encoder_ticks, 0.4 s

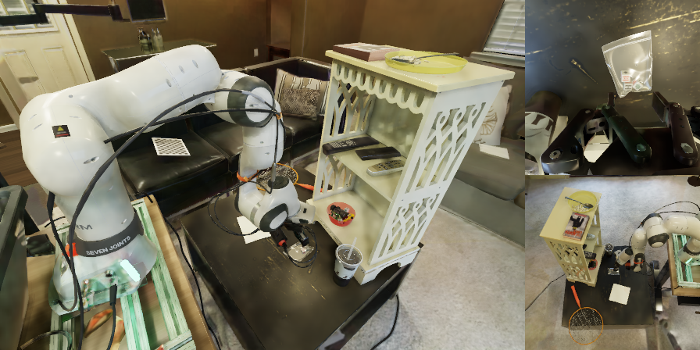R joints 8 74 -6 -107 -1 201 16, 563 12 94, 32 -4 -95, 13 99 0, 50. Camera 82 -498 900, 42 70 -58, 85 -52 -1
2136,2894,1976,827,2036,4335,2234,50

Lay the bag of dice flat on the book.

2137,2954,1971,886,2038,4353,2230,50
